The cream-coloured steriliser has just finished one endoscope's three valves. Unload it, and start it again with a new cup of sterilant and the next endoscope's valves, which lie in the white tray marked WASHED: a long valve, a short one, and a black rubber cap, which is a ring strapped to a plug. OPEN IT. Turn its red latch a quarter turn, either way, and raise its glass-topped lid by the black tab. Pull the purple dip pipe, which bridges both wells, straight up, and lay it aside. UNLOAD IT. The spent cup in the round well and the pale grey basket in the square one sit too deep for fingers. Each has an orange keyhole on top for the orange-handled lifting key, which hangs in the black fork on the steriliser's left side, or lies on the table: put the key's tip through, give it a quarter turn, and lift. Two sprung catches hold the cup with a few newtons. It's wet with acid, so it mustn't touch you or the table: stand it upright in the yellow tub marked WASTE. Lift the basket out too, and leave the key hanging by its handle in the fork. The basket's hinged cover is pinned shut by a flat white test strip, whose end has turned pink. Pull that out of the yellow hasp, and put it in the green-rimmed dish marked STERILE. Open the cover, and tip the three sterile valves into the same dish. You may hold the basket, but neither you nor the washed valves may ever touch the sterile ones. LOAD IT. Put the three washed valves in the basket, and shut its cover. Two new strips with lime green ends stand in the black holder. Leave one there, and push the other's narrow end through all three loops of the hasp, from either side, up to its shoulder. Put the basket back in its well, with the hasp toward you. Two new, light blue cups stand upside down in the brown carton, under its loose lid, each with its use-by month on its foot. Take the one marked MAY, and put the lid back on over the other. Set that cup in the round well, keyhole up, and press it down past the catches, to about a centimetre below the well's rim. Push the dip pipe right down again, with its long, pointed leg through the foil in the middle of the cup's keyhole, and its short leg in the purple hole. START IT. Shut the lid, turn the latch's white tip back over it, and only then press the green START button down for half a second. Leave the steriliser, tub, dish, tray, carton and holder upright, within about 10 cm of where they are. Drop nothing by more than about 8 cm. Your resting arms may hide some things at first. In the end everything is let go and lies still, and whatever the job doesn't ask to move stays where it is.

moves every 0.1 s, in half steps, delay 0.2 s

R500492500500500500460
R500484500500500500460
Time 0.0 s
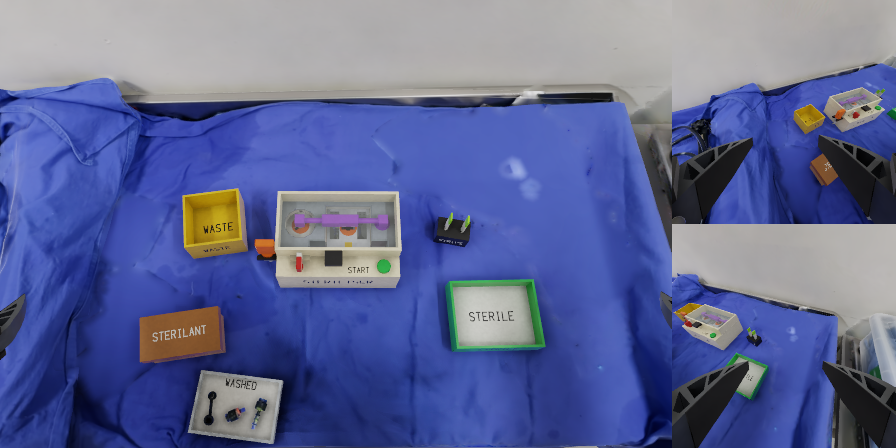C568 R608645290467560573591500541090e605609169 L404641286527559576594501466090e422643179

R500488500500500500460
R498496500500500500474
R498498500500498500487
hold
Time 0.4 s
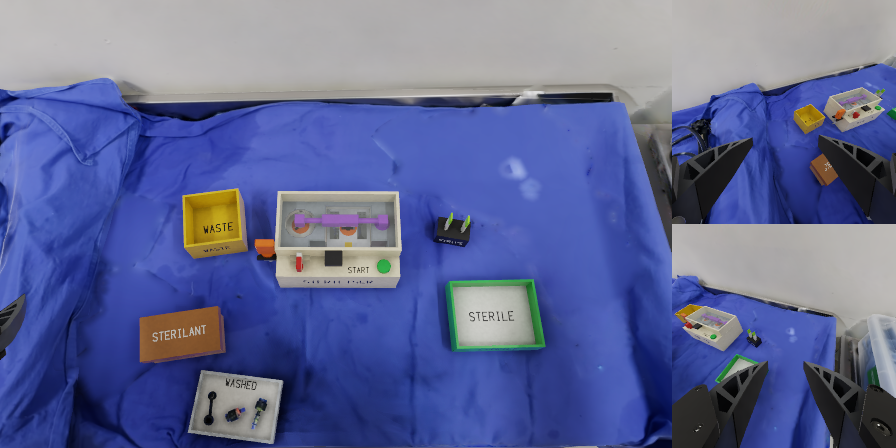C568 R608643290467560573591500541034e605609169 L404641286527559576594501466090e422643179

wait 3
R500500502e502500502
R495500508500498498500e507500507
R488500517502494498500e517502514
R479500526504488498500e526502523
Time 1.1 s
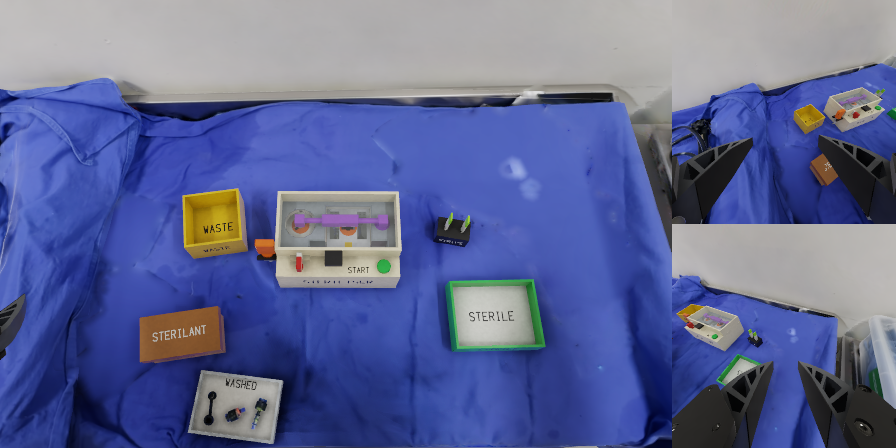C568 R607643291466560573590499543031e607609170 L404641286527559576594501466090e422643179

R475500534504484498500e533502531
R468500541504482496500e540502540
R459500546504478496500e544500548
R453498552507474495500e549498559
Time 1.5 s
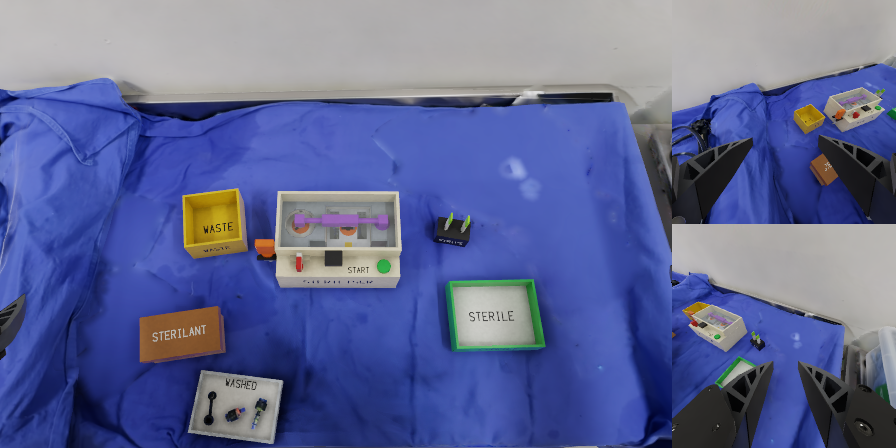C568 R603642297460559571586496551031e612609176 L404641286527559576594501466090e422643179

R444498555507472495500e550498567
R436500558507470495500e549496577
R428500559507466493500e548492585
R420500557507464491500e545486595
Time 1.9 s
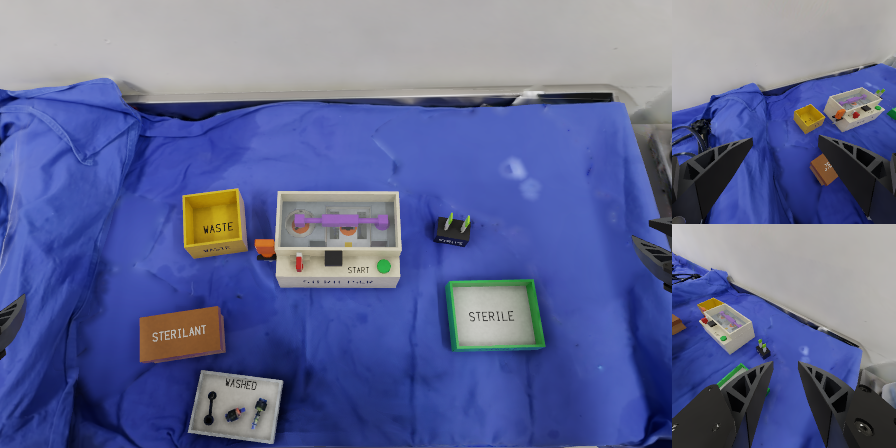C568 R592642308449557564574490567031e622608189 L404641286527559576594501466090e422643179

R410500556507462489500e539482600
R404502553509460489500e532480608
R397504546509458487500e525474615
R394508540508458485500e515468618
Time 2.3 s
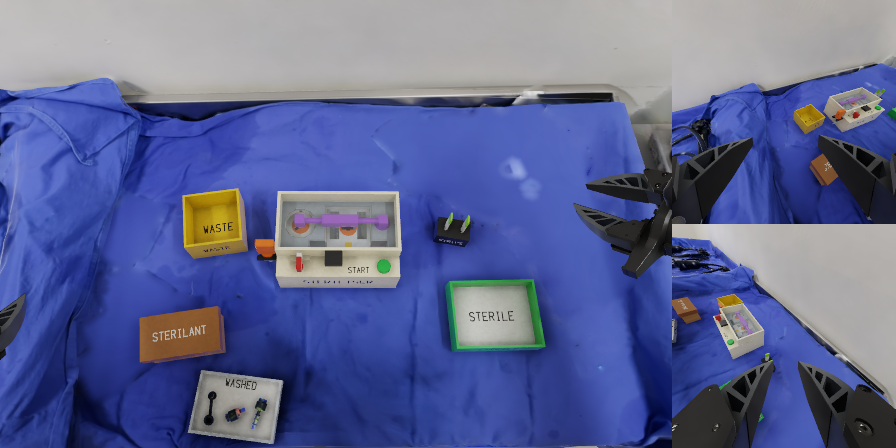C568 R574642319438558552552481583031e629604209 L404641286527559576594501466090e422643179

R388508535509456485500e504464623
R385512527510456483500e492460626
R384516519508454481500e480458625
R384520511510454479500e466450623
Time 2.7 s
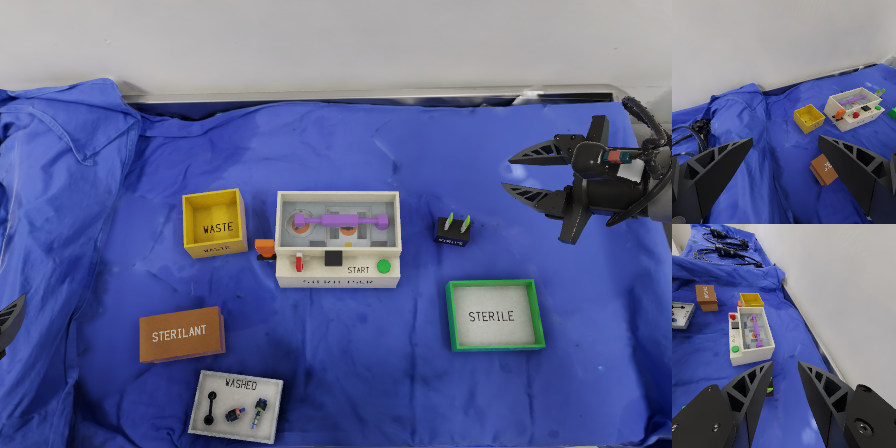C568 R552644326431563536522471593031e631597233 L404641286527559576594501466090e422643179

R387524503510454479500e454446618
R390528495510452477500e441444613
R396530490510454475500e429444608
R401534484510454475500e420444597
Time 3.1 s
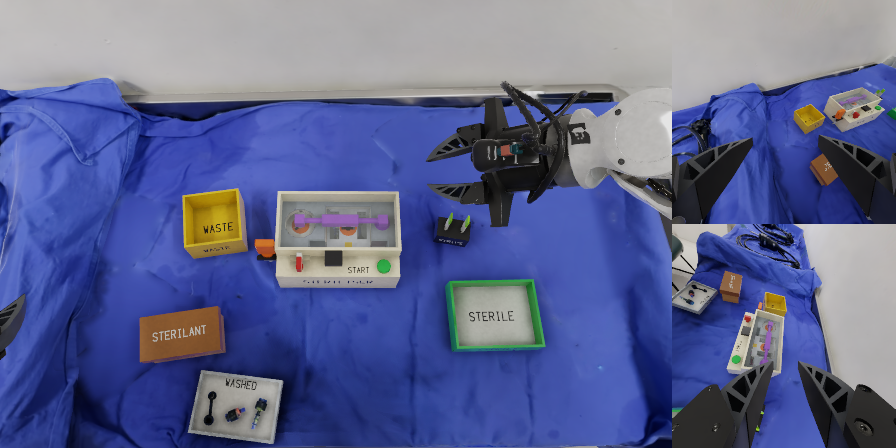C568 R528649327432571517484463592031e622588256 L404641286527559576594501466090e422643179

R410538479512454475500e409444588
R418540476513454473500e402446575
R426542473511456473500e395448564
R434544472513456473500e390452554
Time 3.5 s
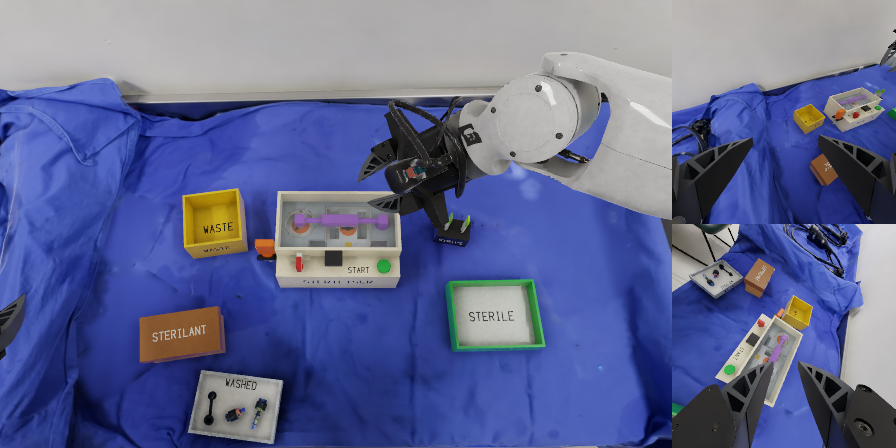C568 R509656323442582502449462577031e605577274 L404641286527559576594501466090e422643179

R444546473513458473500e389456542
R453544471513460473500e388460531
R460542474513462473500e387464521
R468542477513462473500e390470512
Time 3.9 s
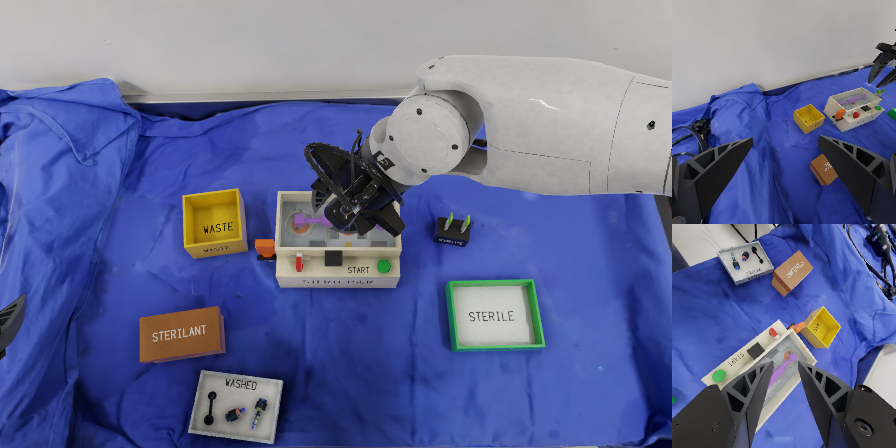C568 R497665317459591494422468554031e583568284 L404641286527559576594501466090e422643179

R474540479512464475500e395476504
R480536482512466475500e402480497
R485534485512470477500e406484491
R487530487510472479500e415488488
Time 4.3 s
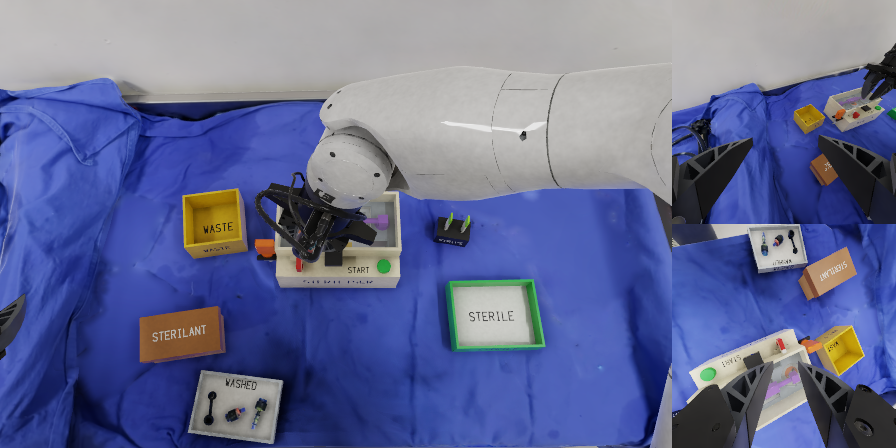C568 R491673312478597494406480529031e562563286 L404641286527559576594501466090e422643179

R493528491510474481500e423492485
R495524493510478483500e433494484
R496520496508482485500e443498484
R496514498505484486500e451500485
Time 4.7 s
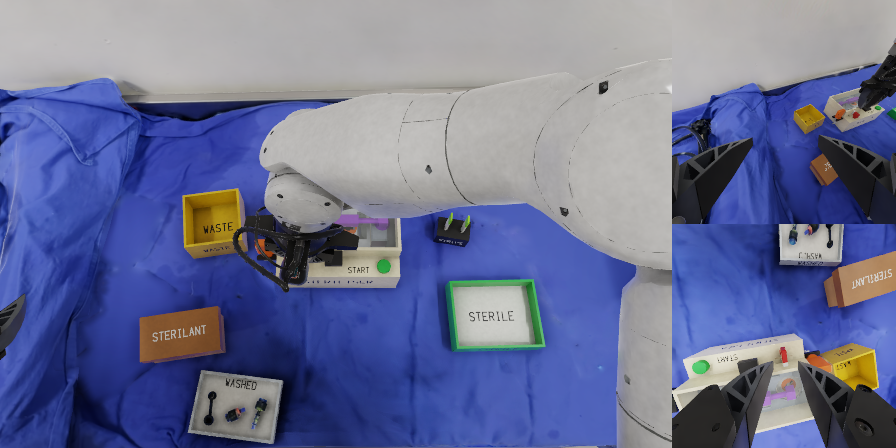C568 R489680308493600497401493508031e545561283 L404641286527559576594501466090e422643179

R500510500505486488500e463498486
R502508500505490492500e475498490
R502504502504496496500e487498493
R502500504e494498497
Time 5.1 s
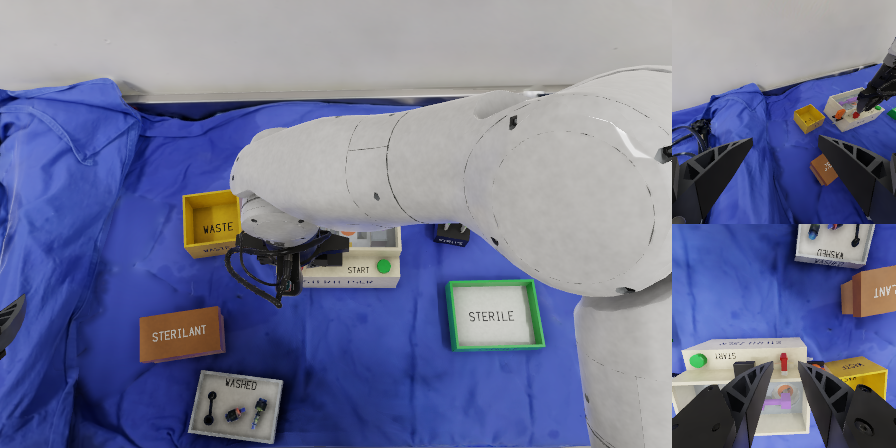C568 R488682307500600500400500500031e539561281 L404641286527559576594501466090e422643179

R504500502
R504500502
hold
hold
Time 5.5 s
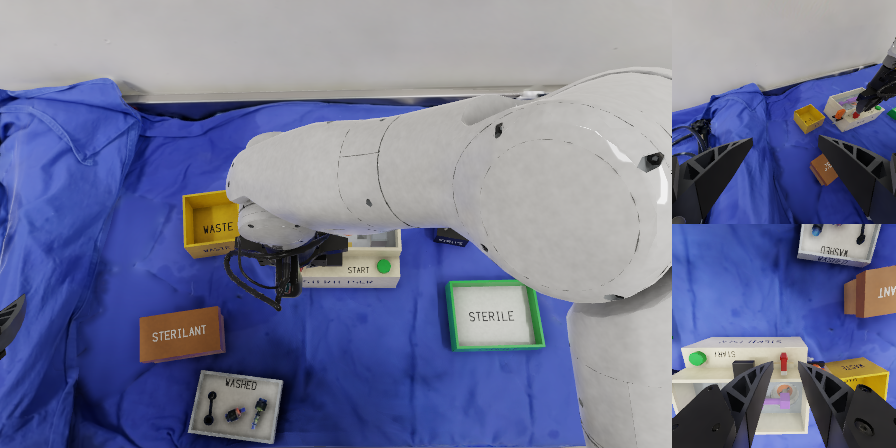C568 R488682308500600501400500499031e537561281 L404641286527559576594501466090e422643179

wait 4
R498512502498498500491
R498524502498498500491
R498518502500498500495
R498514502e516524520
R496518502e522530524
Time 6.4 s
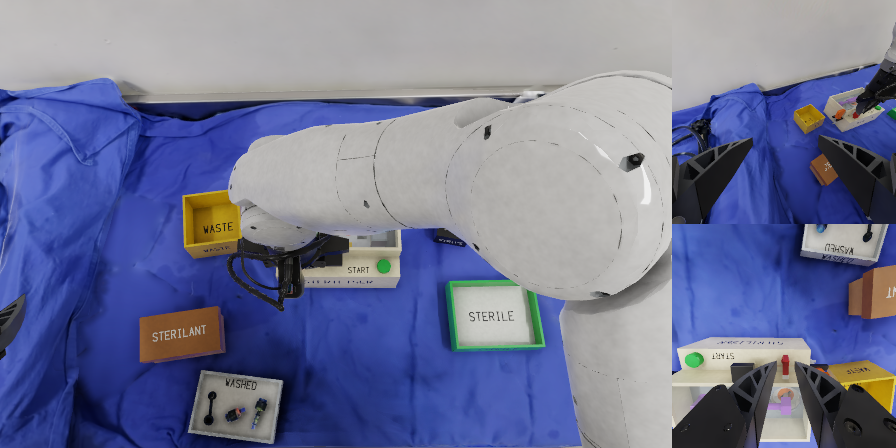C568 R488685308501600500400501498022e537563282 L404641286527559576594501466090e422643179

R494516497
R496508502
R496502504500502502478
R498500504500502502478e507508507
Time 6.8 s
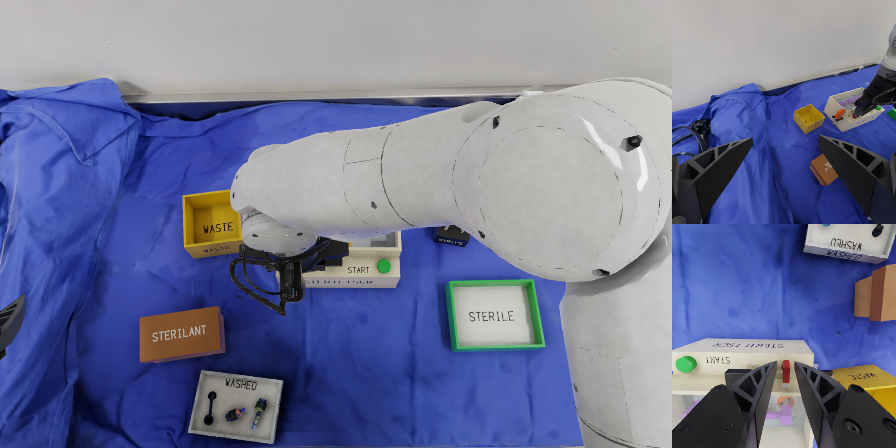C568 R488688308501600500400501497022e539566285 L404641286527559576594501466090e422643179

R498500504500502500491e507508507
R498500504500502500493
R498500504500500500493
R498500504500500500493
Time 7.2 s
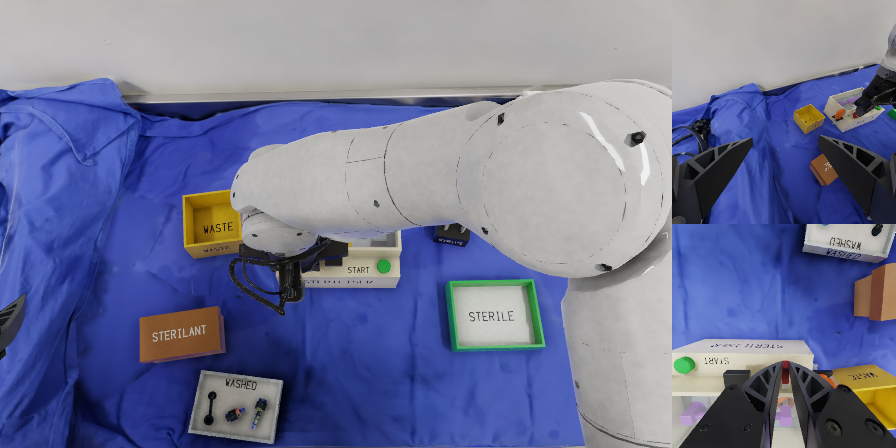C568 R488688308501600500400501498008e540567285 L404641286527559576594501466090e422643179

R500500502500526500493
R500500502500552500493
R500500500500560500493
R500500500500560500493
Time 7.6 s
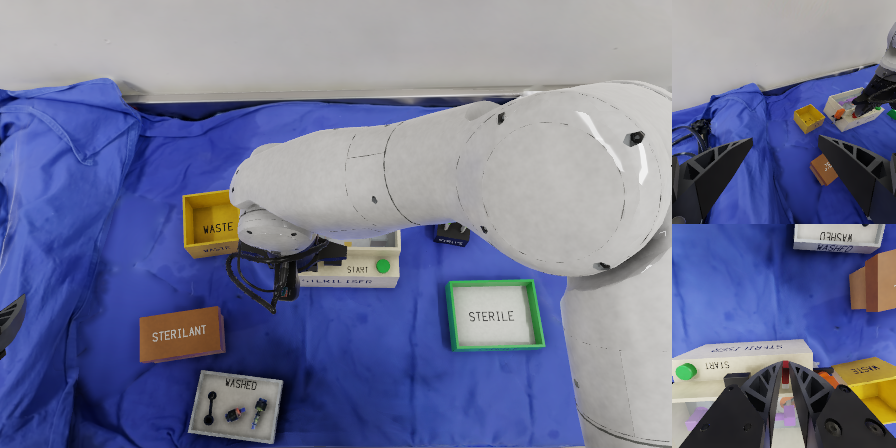C568 R488688308501600500401501517008e540568286 L404641286527559576594501466090e422643179

R502500500498560500493e521518514
R502500500498560500493e523522516
R502500500498560500493
R500500500500558500493
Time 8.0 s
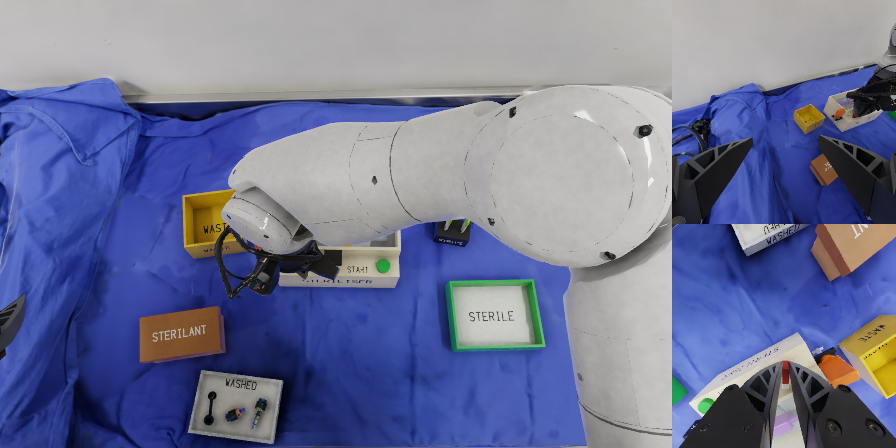C568 R488688308501600500419501559008e542571288 L404641286527559576594501466090e422643179

R500500498500560502493
R500500498498560502493
R500500498498558500493
R500500498498560500493
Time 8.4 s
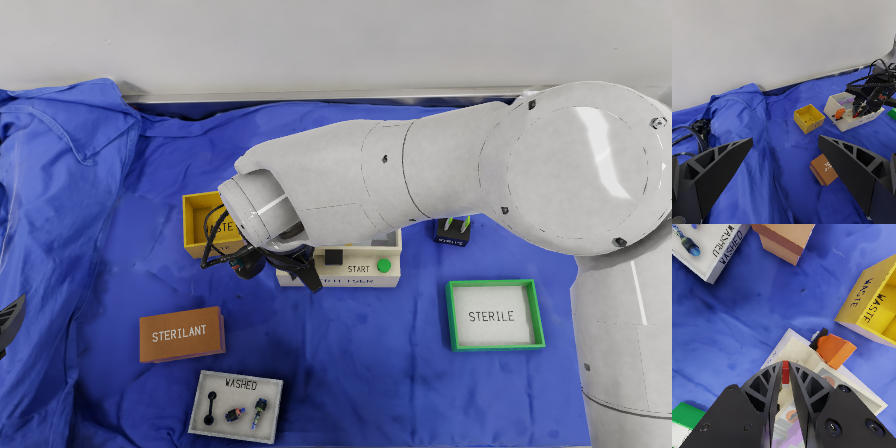C568 R488688308500600500453500588008e546575290 L404641286527559576594501466090e422643179

R498500498498560502493
R498500498498560502493e515516508
R498500496498534502514e502500500
R498500496500506500513
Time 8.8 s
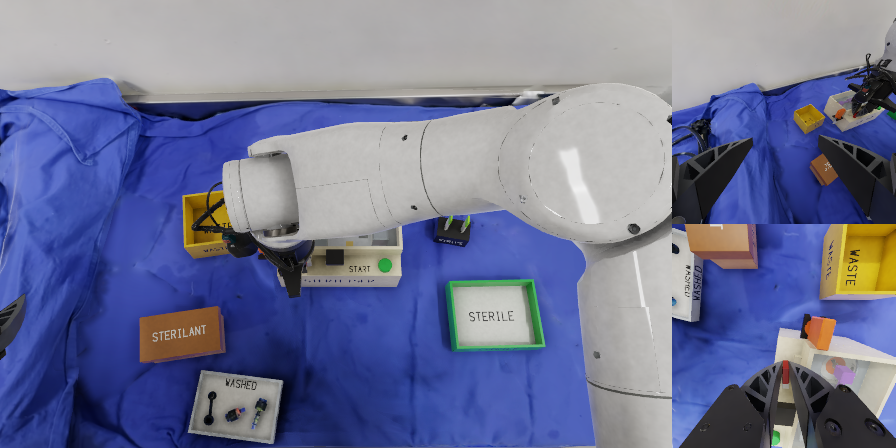C568 R488688309500600500496500600008e550579292 L404641286527559576594501466090e422643179

R498500496500500500509
R498500496
R498500496
R499500494
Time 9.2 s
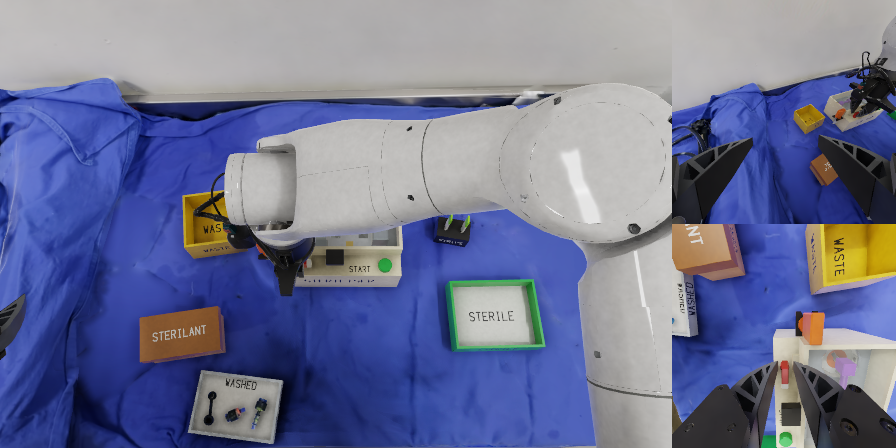C568 R488688309500600500500500600020e550579292 L404641286527559576594501466090e422643179

R498492496
R498484498
R498470500e486454483
R500462500e482442476
R516454504502498498510
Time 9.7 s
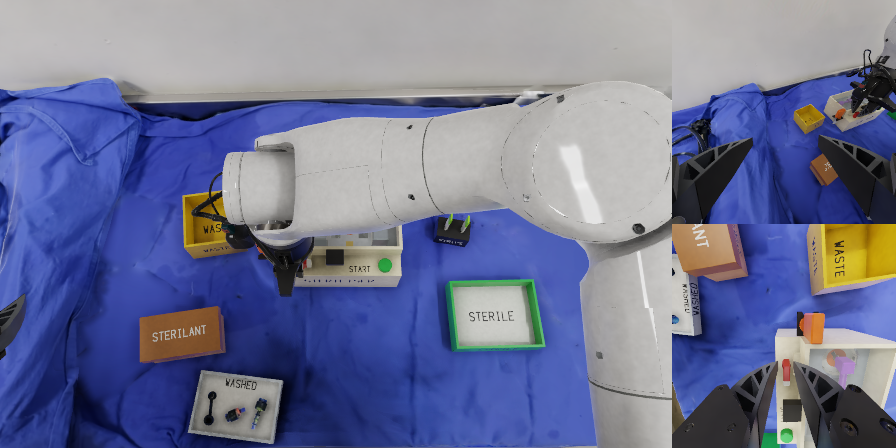C568 R487685308499600499500502600020e550576291 L404641286527559576594501466090e422643179

R526452499500498500510
R524460500500500500510e504444474
R516470500500500500505e489446471
R514488501
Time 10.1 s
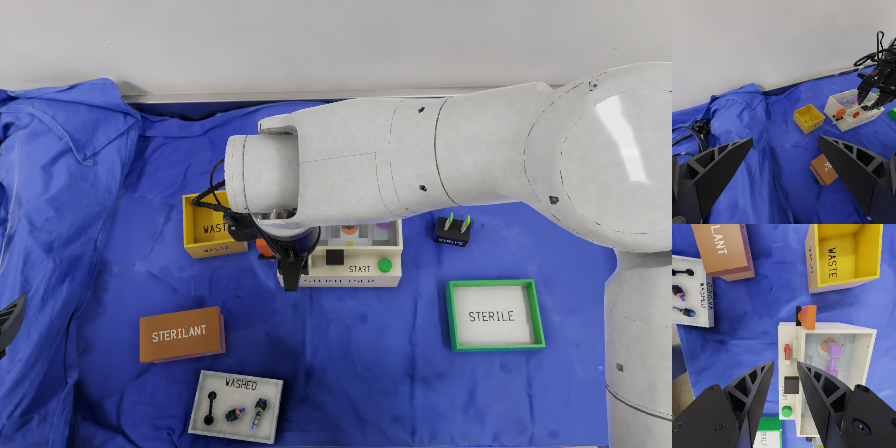C568 R491676308499600499499501600031e550567287 L404641286527559576594501466090e422643179

R506498501
hold
hold
hold
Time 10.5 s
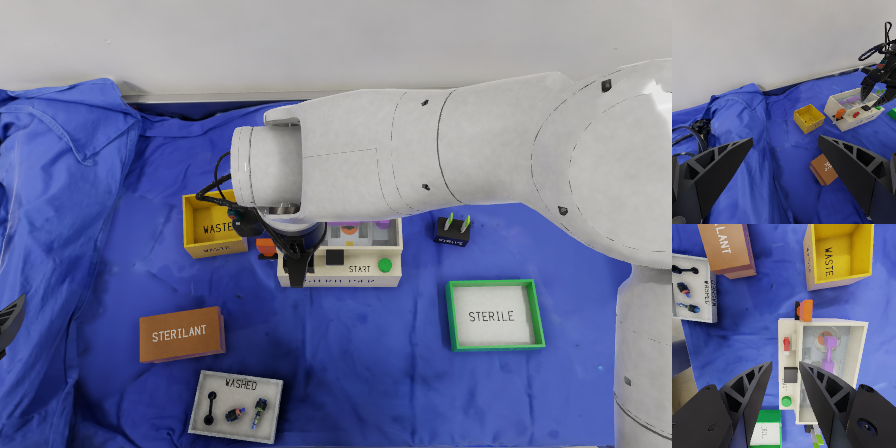C568 R492674308500600499499501600033e550562285 L404641286527559576594501466090e422643179

R506502501502500500500e508500501
R523510508510496501500e524502504
R542518518518490500500e543506510
R553522517524484500500e561512512
R551522513528480505500e577516511
R544514506531478511500e588520508
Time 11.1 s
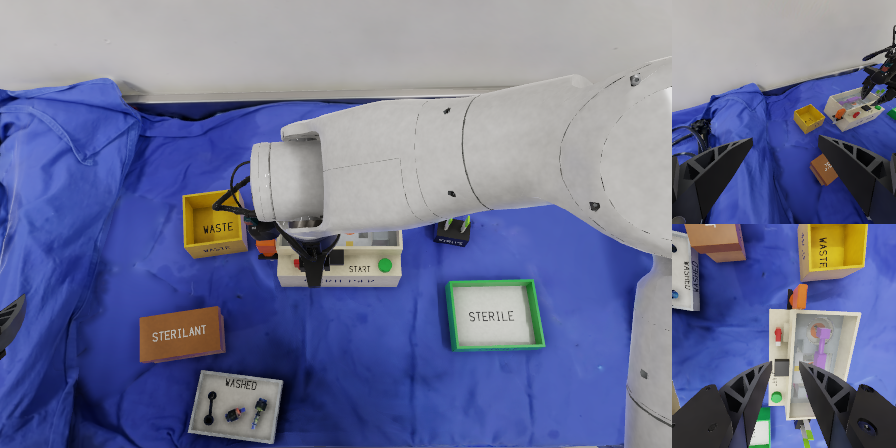C568 R500677312500599514491487599033e557563286 L404641286527559576594501466090e422643179

R526502497532476519500e594524503
R509486485534476523500e595526497
R494470477534478527500e589530493
R483458468529480531500e582528488
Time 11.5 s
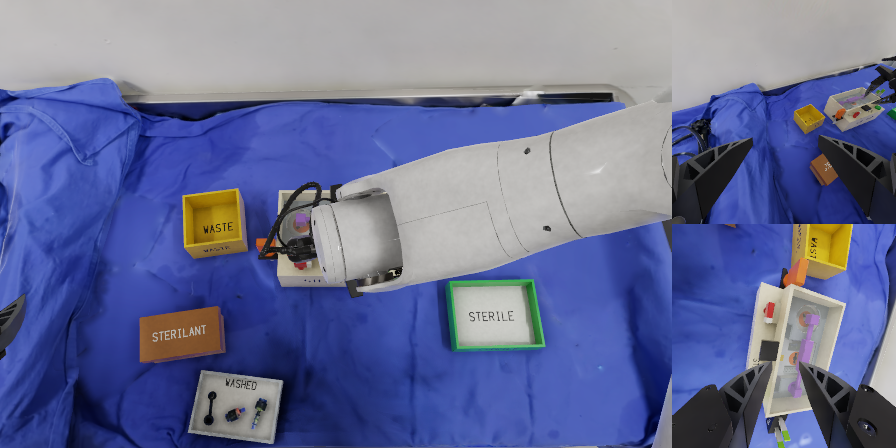C568 R506677314485591538478459588033e573567287 L404641286527559576594501466090e422643179

R479452468525486531500e570526487
R483456472518490524500e551522489
R488472479511494515500e531514491
R495488491503498506500e512506497
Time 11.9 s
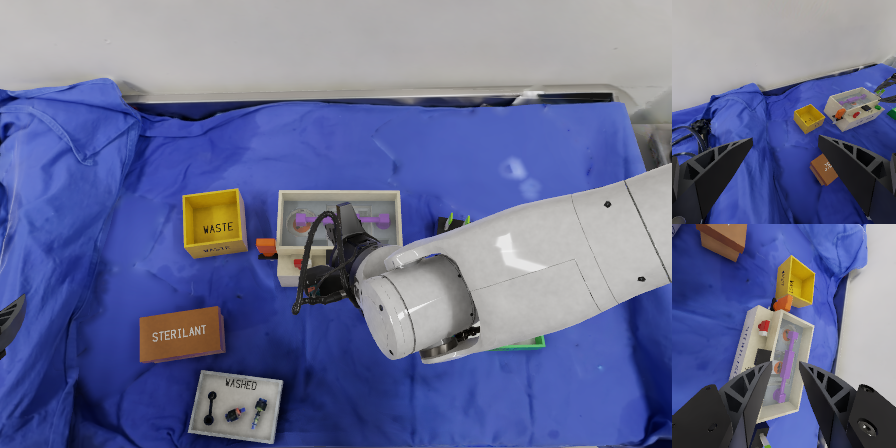C568 R502668309463577552478438576033e586571285 L404641286527559576594501466090e422643179

R498498496
hold
hold
hold
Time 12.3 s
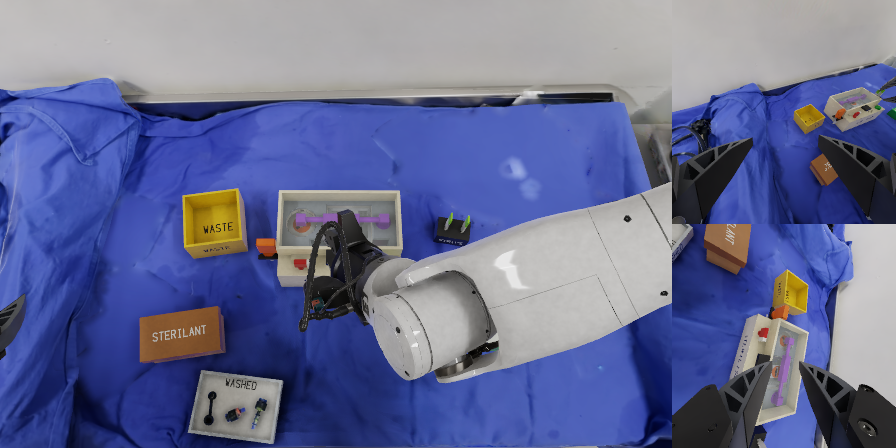C568 R501667308460575553479437574033e590573284 L404641286527559576594501466090e422643179

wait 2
R499504506502500504500e504508500
R500514516507500511500e512522503
R508528525510500517500e522538502
R514542523512500523500e532552499
R523550512511498527500e537560495
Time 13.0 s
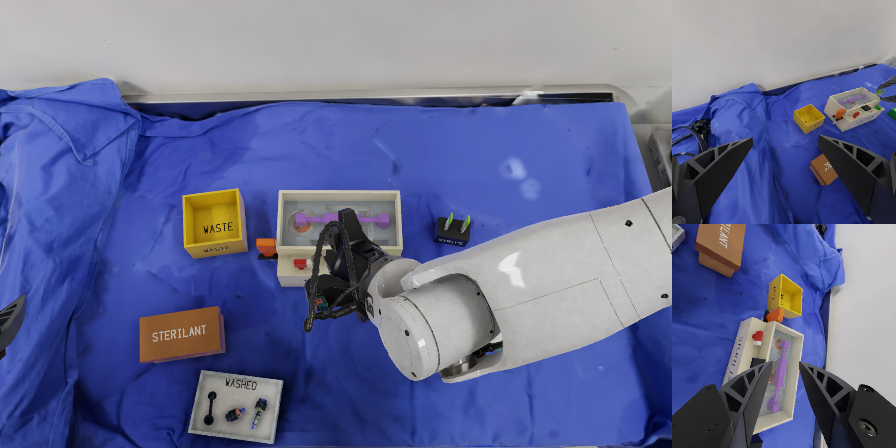C568 R500668311453568556483431570033e592577284 L404641286527559576594501466090e422643179

R531554495508498525500e539558492
R536552483504498520500e535552489
R531544475502498518500e527542489
R524530482501500510500e517528492
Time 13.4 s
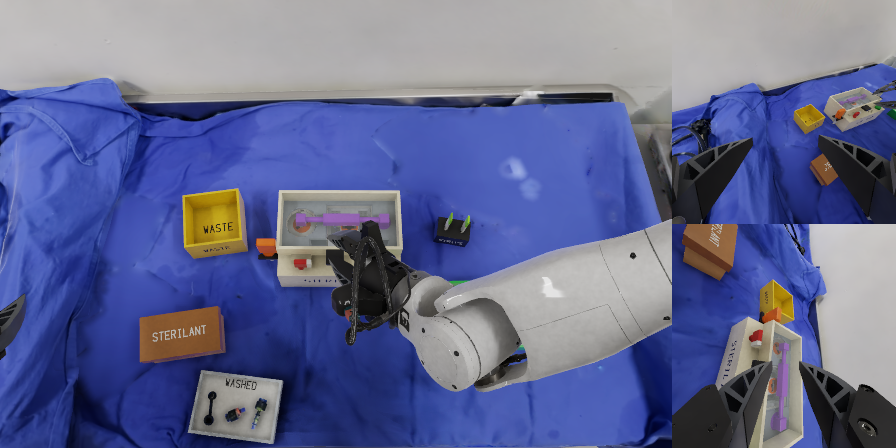C568 R503676310438552558496424564033e598587283 L404641286527559576594501466090e422643179

R515518493e509510495
R506506503
R504504502
R504502502
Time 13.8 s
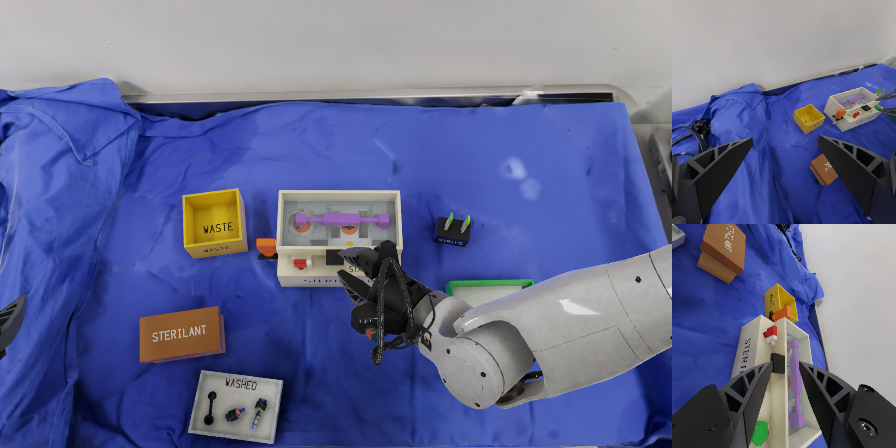C568 R505680307435549558499423564033e601592282 L404641286527559576594501466090e422643179

R504502504
R504502504
R504502502
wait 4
L500492500500500500460
L500484500500500500460
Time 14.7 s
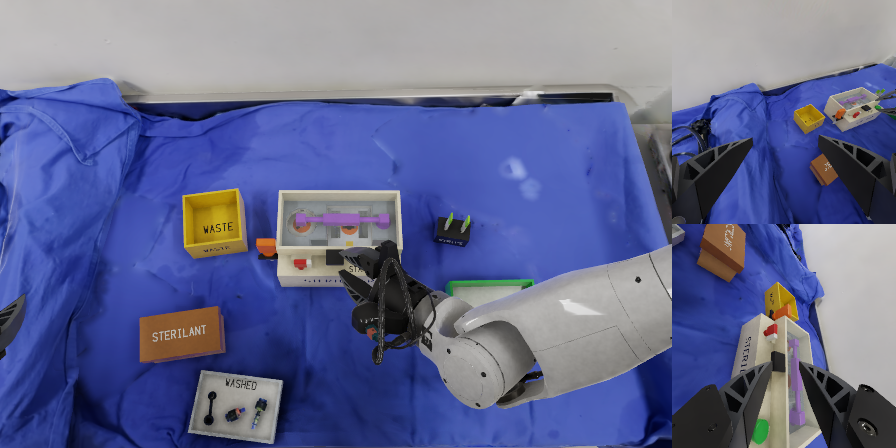C568 R506680307436549558499423564033e601592282 L404641286527559576594501466090e422643179

L500486500500500500460
L500494500500500500460e495484489
L502498500500500500460e497486488
L500502498498500502472
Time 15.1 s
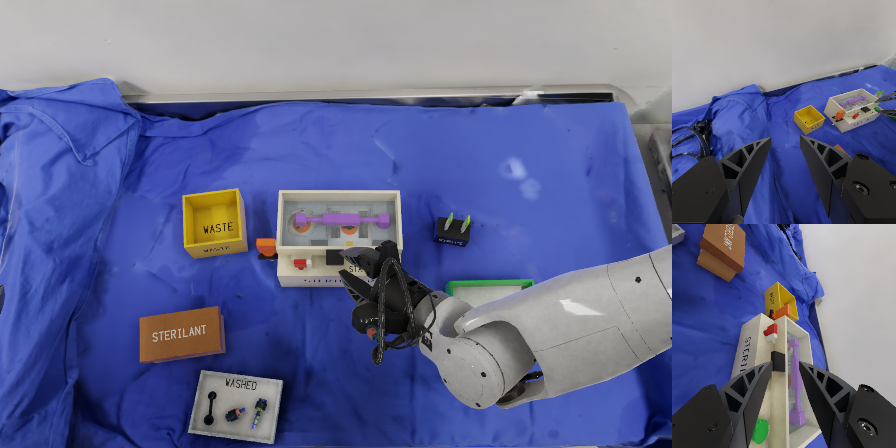C568 R506680307436549559499423564033e601592282 L404639286527559576594501466029e421642179

L500500500500502500490
hold
hold
hold
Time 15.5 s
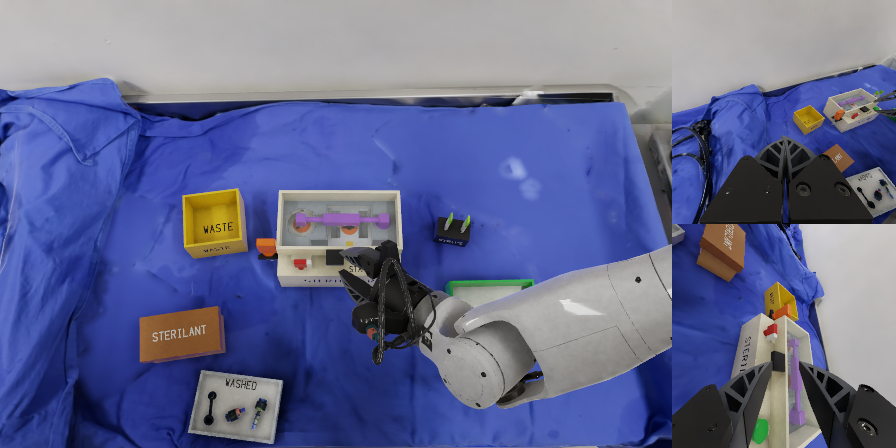C568 R506680308436549559499423564033e601592282 L404639285527559576594501466000e421641178

hold
L504504502e502502500
L509514511500502500500e500504504
L520526522500506500500e497506510
L531538533498510500500e494508516
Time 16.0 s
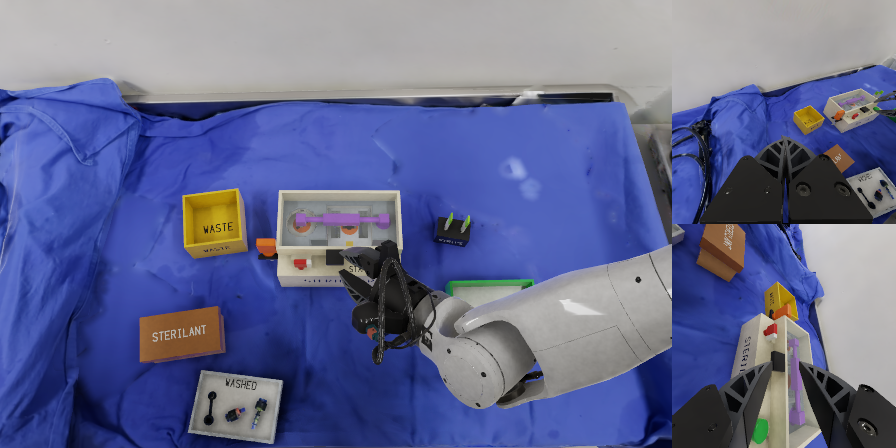C568 R506680308436549559499423564033e601592282 L405640286528559576594501465000e420641178

L542546542498514500500e490510521
L556554548498518500500e490514525
L567560551498520500500e489514529
L579564554500522500500e489516531
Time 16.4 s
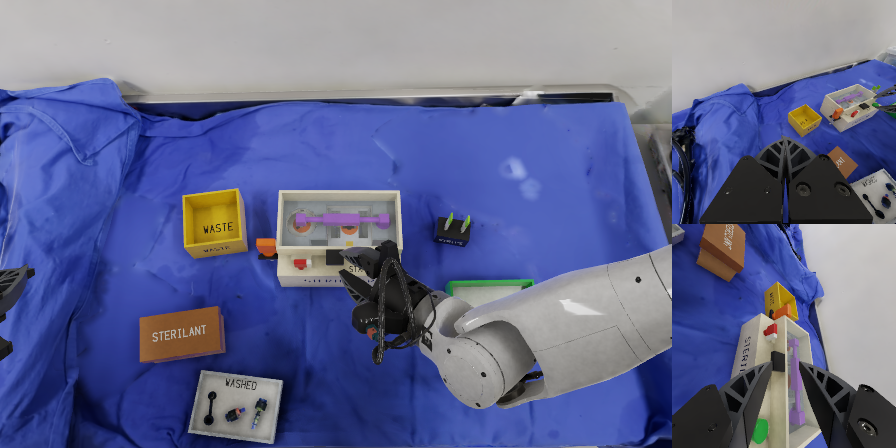C568 R506680308436549559499423564033e601592282 L413649294534560572590501457000e419643182

L591566553500524500500e489516533
L602566548500526502500e489514535
L611562541502528502500e489514535
L618560531502528502500e491512533
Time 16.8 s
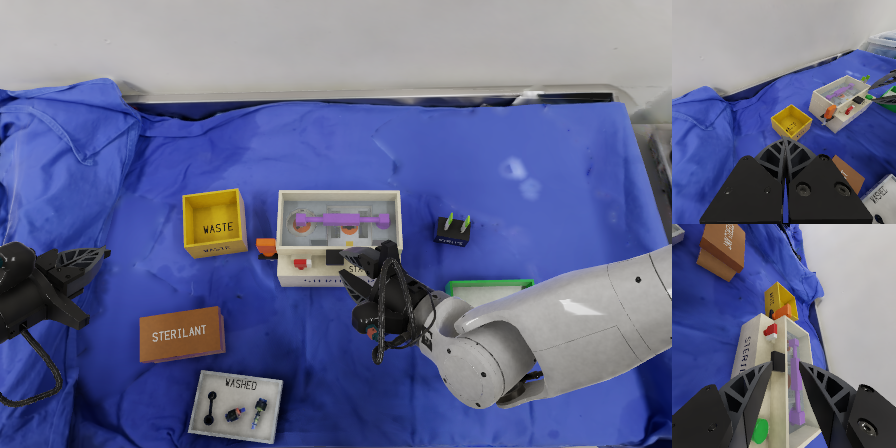C568 R506680308436549559499423564033e601592282 L431663305545560566582502443000e417646188

L618558523502526502500e491512533
L619554515502526500500e491510531
L614548505502526500500e491508529
L605542496504524502500e493506527
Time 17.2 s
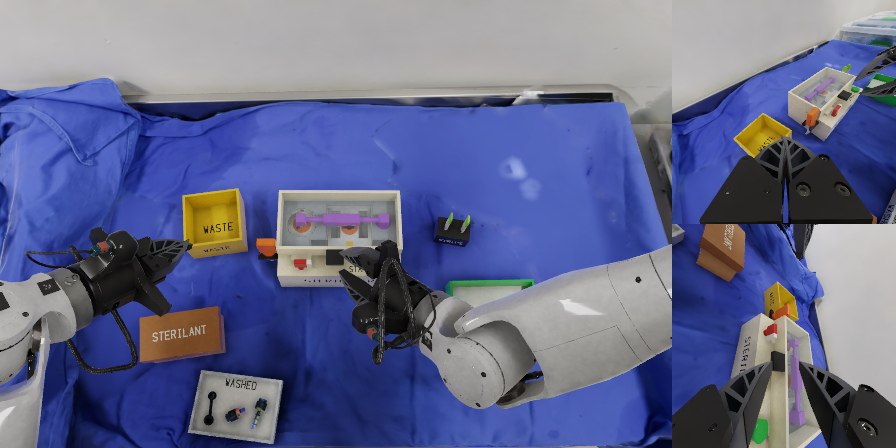C568 R506680308436549559499423564033e601592282 L455675310556560557570504428000e415648194

L595536491504520502500e494506524
L584532488502518500500e494504522
L568524486502516500500e494504518
L547518490502512500500e497502514
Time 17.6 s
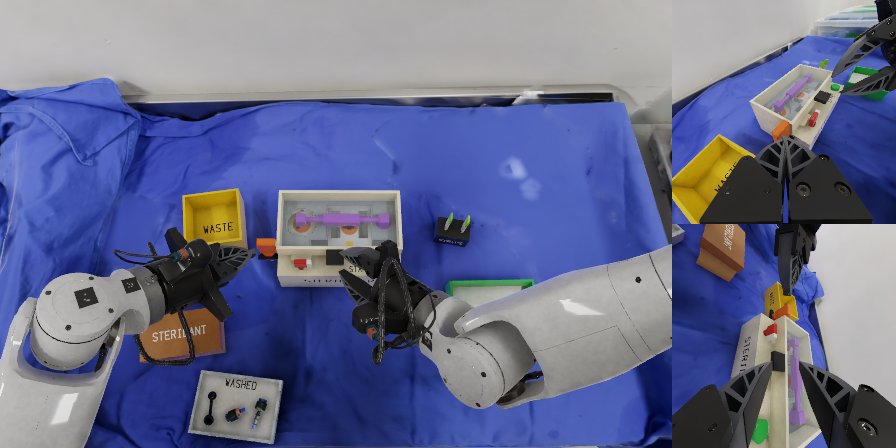C568 R506680308436549559499423564033e601592282 L475682309563559550558506419000e414649199

L529510495502506500500e497502508
L510506499e500500502
hold
hold
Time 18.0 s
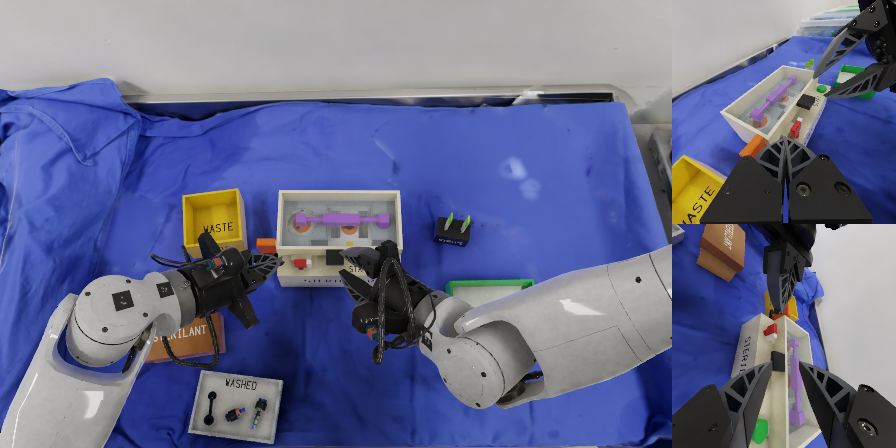C568 R506680308436549559499423564033e601592282 L481685308566559547554507416000e414650201

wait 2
L500506500
L500510500
L500516500
L500512498
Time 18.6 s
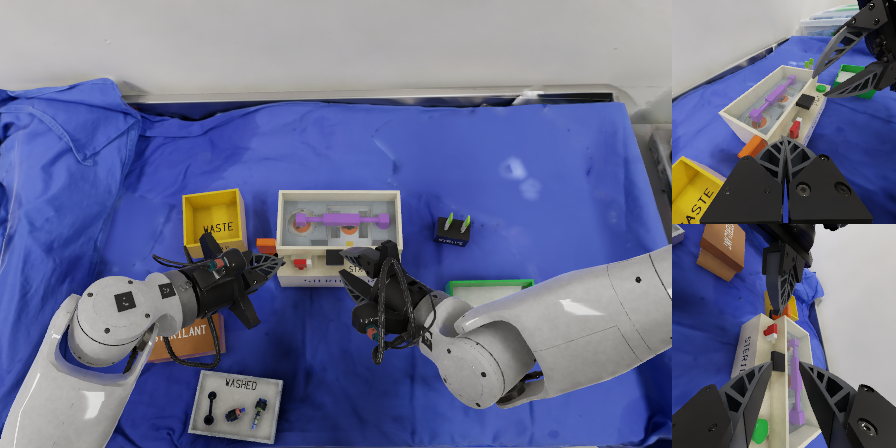C568 R506680308436549559499423564033e601592282 L481685308566559547553508416000e414650201

L500510498
L500512500
L500514498
L500510500
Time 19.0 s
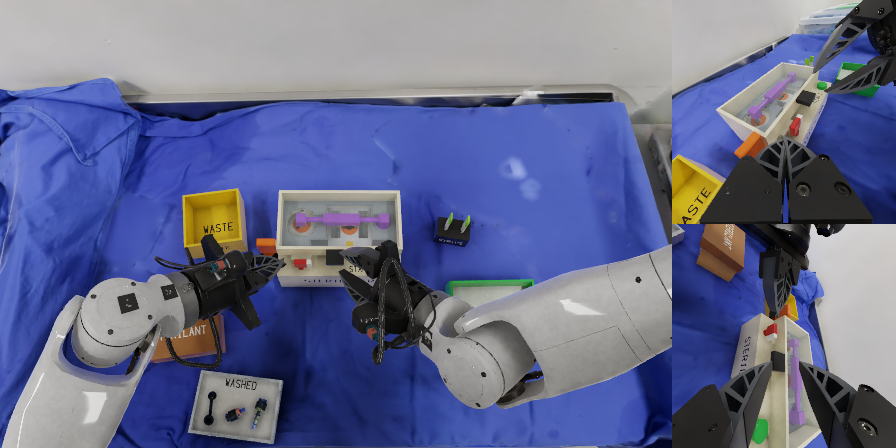C568 R506680308436549559499423564033e601592282 L481687308566559547553508416000e414650201

L500510500
L500508500
L498508500
L498506500
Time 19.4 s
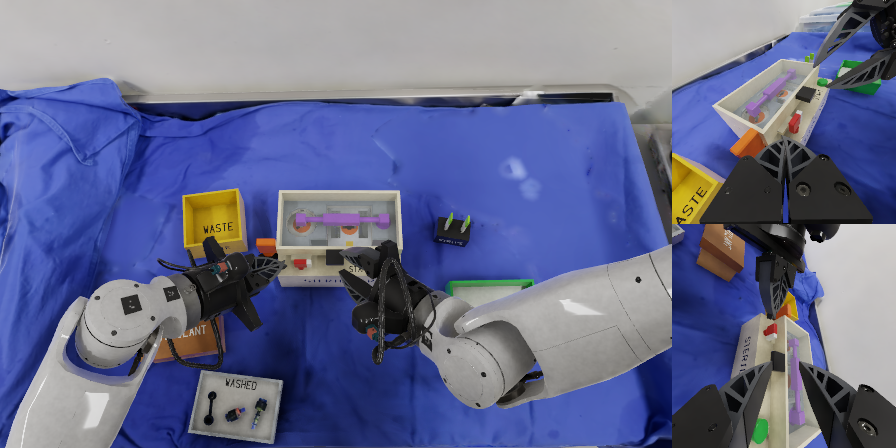C568 R506680308436549559499423564033e601592282 L481689308566559547554508416000e414650201

L500508500
L500508498
L500508498
L500508500
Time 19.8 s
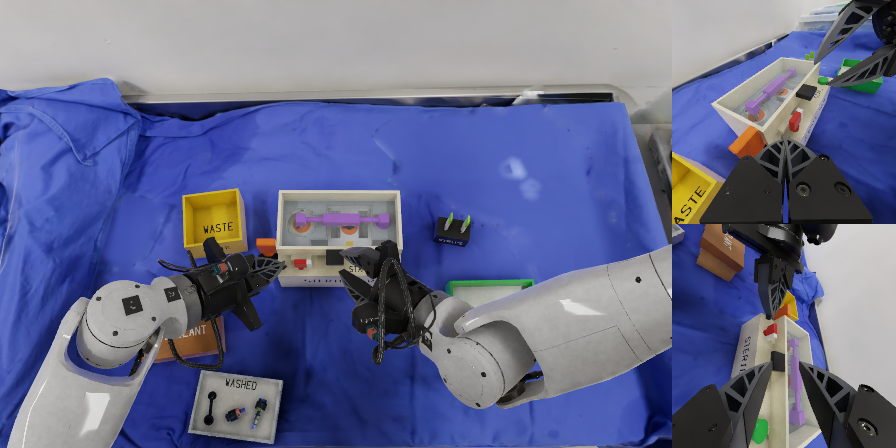C568 R506680308436549559499423564033e601592282 L481690308566559547553508416000e414650201

L500510500
L500508500
L500506500
L500506500
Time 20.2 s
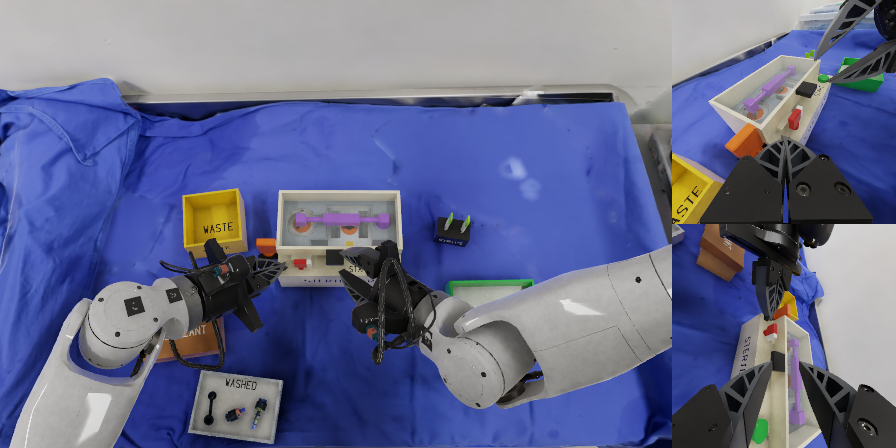C568 R506680308436549559499423564033e601592282 L481691308566559547554508416000e415650201

L500506500
L498504500
L498504500
L498504500
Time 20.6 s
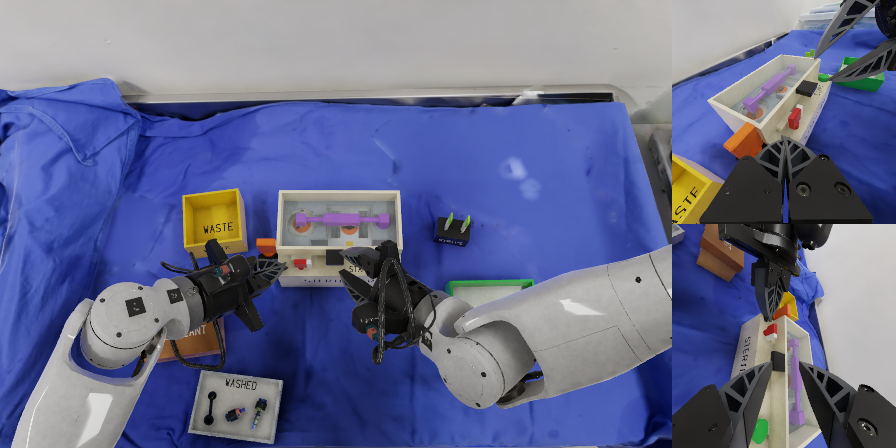C568 R506680308436549559499423564033e601592282 L482692308566558547553508416000e415651201

L498504498
L498504498
L498504500
L498504500
L498504498
R500512504 L498504498
R499522508 L498504498
R498522504
R489516507
R481514512
